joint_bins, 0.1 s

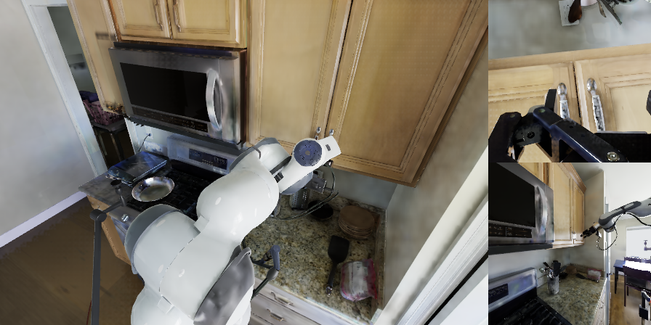R joints 25 -28 -29 -137 19 167 -28, 597 -55 583, 83 18 -53, -13 98 13, 88. Camera -197 -266 1057, 70 47 -54, 56 -83 0

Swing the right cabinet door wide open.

129 128 126 129 129 130 125 255
